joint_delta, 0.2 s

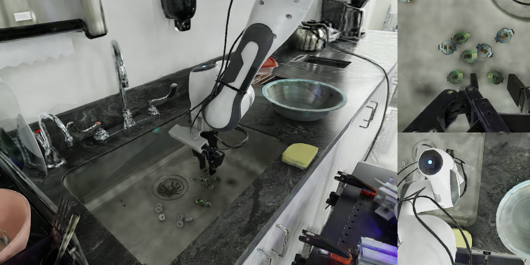R joints -4 40 6 -118 -8 157 109, 568 33 22, -2 0 -100, 98 -21 -2, 40. Camera 193 590 572, 50 -69 -52, -82 -57 -3

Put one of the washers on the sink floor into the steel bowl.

R508533494526499516509501
